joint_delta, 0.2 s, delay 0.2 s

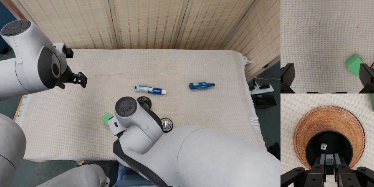R joints 56 -3 -6 -155 -1 151 -118, 264 59 112, 0 0 -100, 84 55 0, 10. L joints 30 -26 -19 -146 -9 120 -33, 393 317 278, -1 0 -100, 10 -99 0, 85. Camera 133 3 876, 37 3 -93, 6 -100 -1

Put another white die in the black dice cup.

R503503500505504500498490 L500500500500500500500501
